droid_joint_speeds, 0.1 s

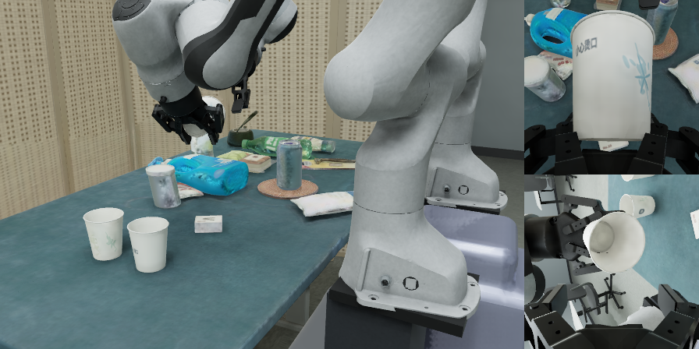R joints -2 3 23 -132 69 109 -77, 388 116 280, -33 83 -45, 2 -47 -88, 85. L joints -23 -21 39 -156 -39 132 71, 390 227 206, 15 -64 -75, -96 -27 5, 48. Camera -196 990 428, 48 -83 -30, -86 -50 0

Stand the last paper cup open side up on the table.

[0.03, 0.07, 0.02, 0.04, 0.02, 0.01, -0.12, 0.00, -0.09, 0.15, 0.18, 0.09, -0.20, -0.19, 0.26, 0.44]
